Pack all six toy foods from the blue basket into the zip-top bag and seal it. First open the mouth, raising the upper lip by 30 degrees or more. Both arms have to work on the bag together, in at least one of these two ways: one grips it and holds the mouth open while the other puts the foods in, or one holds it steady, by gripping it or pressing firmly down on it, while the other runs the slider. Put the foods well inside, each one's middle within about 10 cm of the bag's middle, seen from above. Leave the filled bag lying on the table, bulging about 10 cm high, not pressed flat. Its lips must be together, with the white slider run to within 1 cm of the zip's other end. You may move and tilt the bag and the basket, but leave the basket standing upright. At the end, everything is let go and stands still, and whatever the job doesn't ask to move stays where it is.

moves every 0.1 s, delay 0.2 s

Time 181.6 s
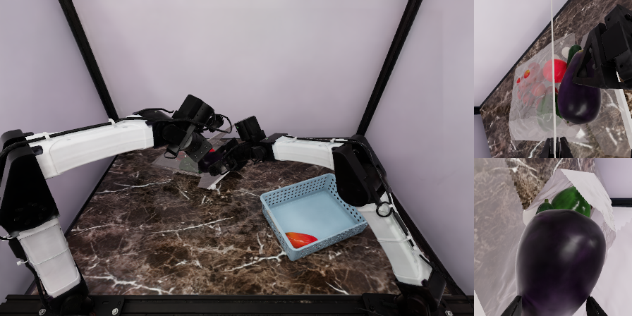C540 R480633412429557541454418535051 L468608399505568573570550449001

R500551498491502491500 L521488498502505491500
R502551497491502490500 L522487497502505491500
R505550496491502490500 L523487497502506490500
R508550495491502490500 L524486496502506490500
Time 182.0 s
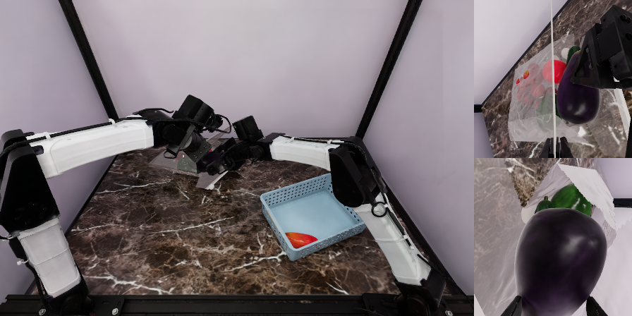C540 R478634413428557540455418535051 L467608399503568573570551449001

R508549494491502490500 L524486496502507490500
R508549494492502490500 L524486496502506490500
R508549494492502490500 L524486496502506490500
R508549494492502491500 L524486496502507490500
R508549495492502490500 L524486496502506490500
R511530494492502490500 L524486496502506490500
R513510493491502490500 L523486496502506490500
R521497490492502491500 L523486496502506490500
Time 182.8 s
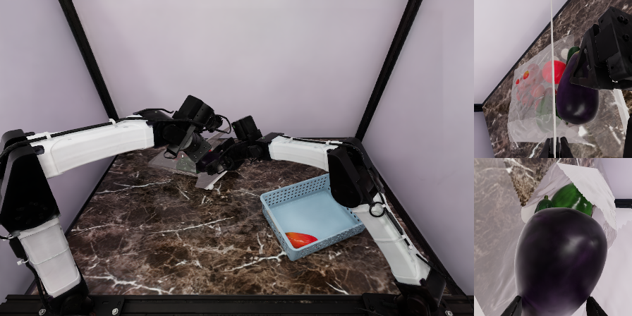C540 R478634413429558540454419536051 L467608399503568573570551449001

R527486488493502492500 L521487498502506490500
R537478486494501494500 L517487500502505491500
R545470486496501495500 L511488501502503493500
R553461485497500497500 L502491502501501497500
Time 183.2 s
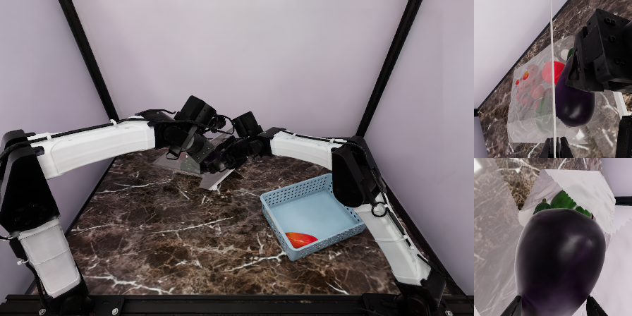C540 R483631411434564539450423541051 L473607398511568573570547446001

R556452484 L492495502
R551457477498498501500 L483500503501496505500
R546464471495498502500 L476507504500493509500
R539475469494499501500 L472513505500492512500
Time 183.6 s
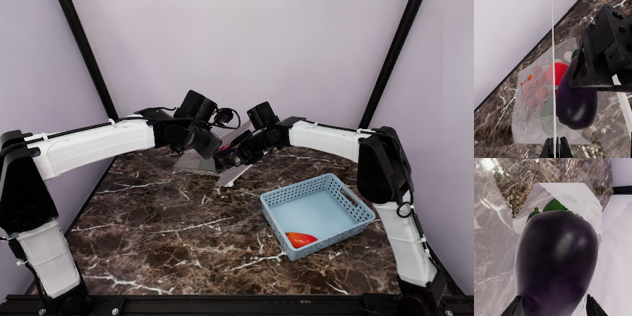C540 R498622407437568538449427545051 L481602397527564572571537441001

R534488465490500500500 L472517506499491513500
R531498461488502499500 L474517505499492513500
R532503456485503499500 L475517504499492513500
R526500465487504500500 L477516503499493512500
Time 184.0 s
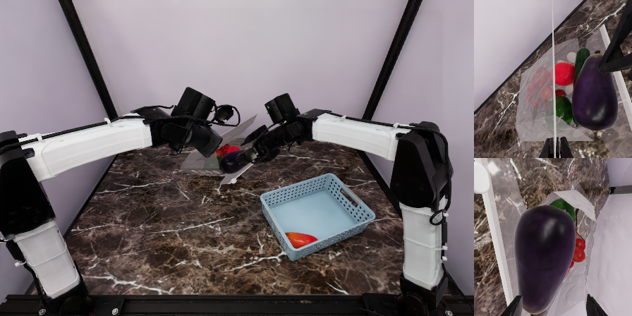C540 R509618396438571534448431550051 L480601396526564573572538441001

R525498466487504501500 L480515503499494511500
R525498465487505502500 L484513503499495508500
R530504458485506501500 L490510503499497506500
R525502464487505501500 L496507502499498503500
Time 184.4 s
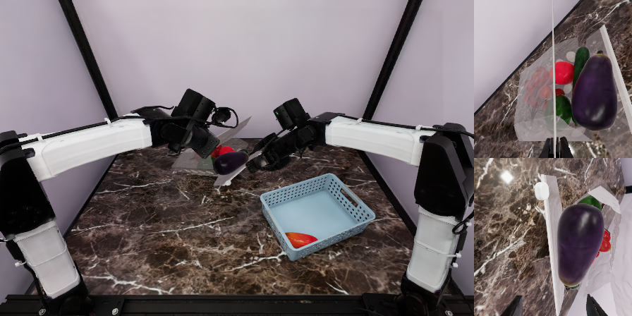C540 R514619388440574530450436558051 L476603397518565574571543444001

R524501466484507500507 L500505501
R524503465481509499507 L504504500
R525510463476512497508 L505504500
R526512461473514495500 L505504501
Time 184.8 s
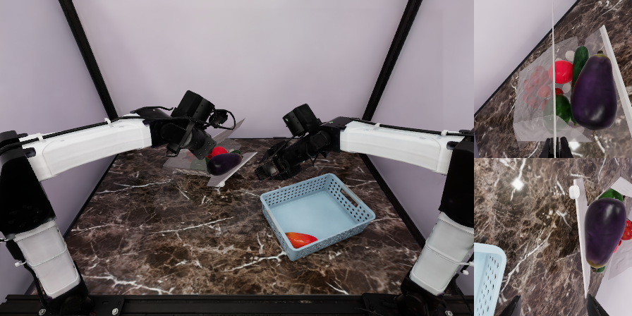C540 R522621378443579524454445570058 L474604397514566574571545446001

R525510464472516495506 L505504500
R524511464472516494500 L504502500
R524510463472516494506 L504500500
R524509462472516494500 L504499499
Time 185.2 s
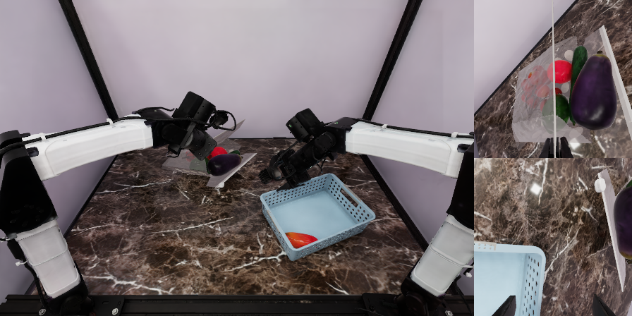C540 R527625370451586514462465586064 L474605398513566574571545446001

R524508462471516494506 L504499499
R524508461471517494500 L503499499
R524509461471517494506 L503499499
R524510461471517494500 L503498499
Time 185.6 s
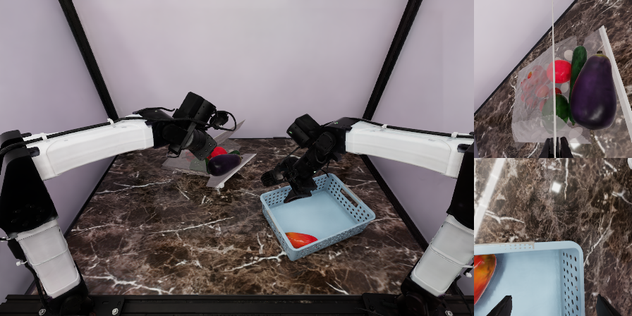C540 R532628362457590501474486596071 L474605398513566574571545446001

R524510462471516494506 L503499499
R522508466474515494500 L502499500
R519506469476513495500 L502499500
R514504474481510497500 L502499500
